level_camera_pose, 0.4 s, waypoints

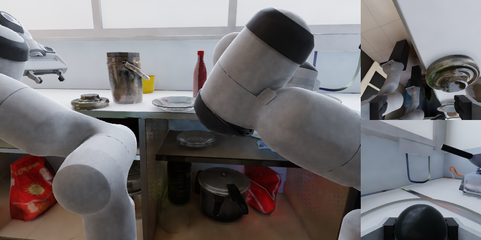R 460 91 863, 75 19 63, 64 1 -76, 49. L -490 64 818, 64 72 -28, 40 0 91, 78. Camera 839, 0 26 96, 100 0 0
R615523466575519563564501424049 L377516455564572472540500591078

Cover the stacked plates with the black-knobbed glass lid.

R594507437575512565564507424006
